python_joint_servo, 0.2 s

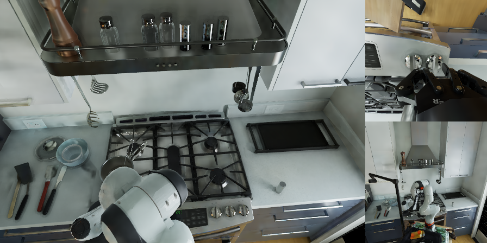R joints 29 14 40 -148 -85 156 119, 144 424 50, 32 16 -93, -45 89 0, 45. Camera -58 -45 1196, 60 25 -76, 38 -93 -1
arm.servo_j([0.505, 0.250, 0.692, -2.588, -1.479, 2.727, 2.076])
arm.gripper.move(0.045)

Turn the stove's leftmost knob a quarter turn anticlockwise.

arm.servo_j([0.508, 0.266, 0.693, -2.577, -1.482, 2.720, 2.079])
